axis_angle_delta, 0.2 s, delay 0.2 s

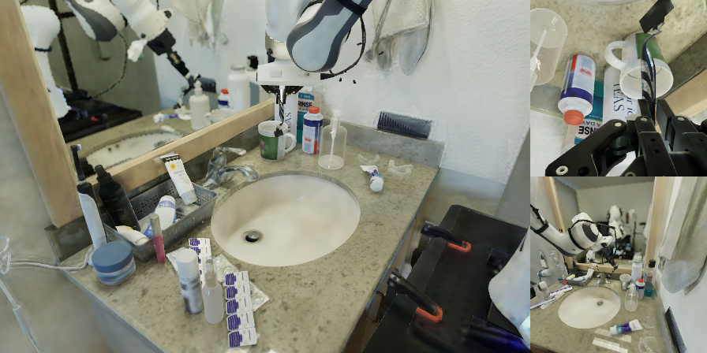R 641 -156 224, 32 -40 -86, 80 60 2, 14. Camera 112 575 504, 54 -68 -50, -78 -62 0

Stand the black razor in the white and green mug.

position: 3.6 -3.2 0.8; rotation: -0.89 -0.42 0.18 5.8; gripper: 0.0
